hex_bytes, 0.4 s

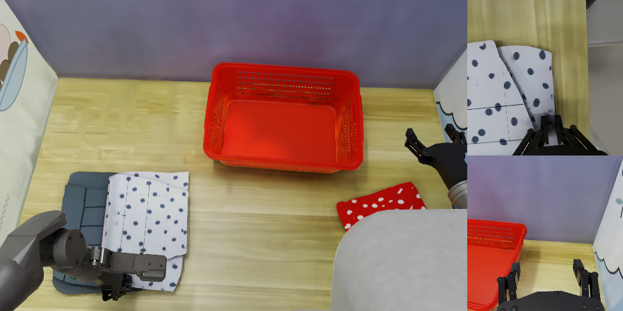R 379 762 434, -14 27 95, 99 2 14, 72. L -214 930 181, 24 97 -2, -2 -1 -100, 9. Camera 980, 0 89 45, 100 0 0

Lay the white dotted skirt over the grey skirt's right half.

8008008008008008000007EC82F86B83F80080DFFF
